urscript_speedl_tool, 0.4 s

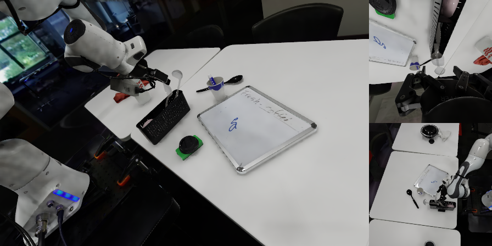R -227 291 657, 23 84 50, -78 -15 61, 88. Camera 508, -26 61 75, 92 39 0

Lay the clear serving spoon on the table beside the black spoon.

speedl(in_tool([0.029, 0.019, -0.006, 0.13, 0.06, 0.13]), a=5)
rq_move(0)
